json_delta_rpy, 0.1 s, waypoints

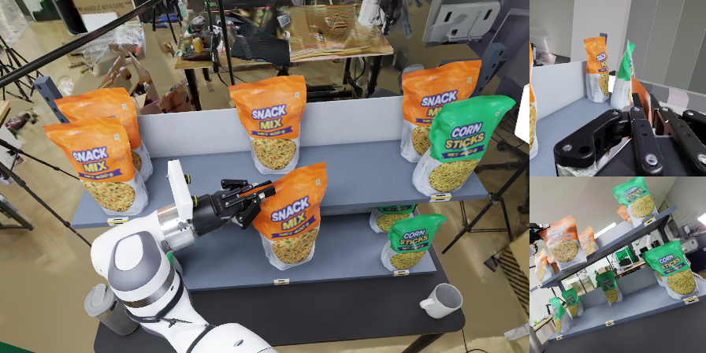R 387 34 665, 44 -90 4, -89 -43 15, 13. Camera -7 -1 1182, 64 6 -77, 4 -100 -5

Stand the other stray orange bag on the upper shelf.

{"arm": {"position": {"x": 15.0, "y": 2.0, "z": 80.0}, "rotation": {"roll": -0.3, "pitch": -0.6, "yaw": 1.1}, "grip": 0.01}}
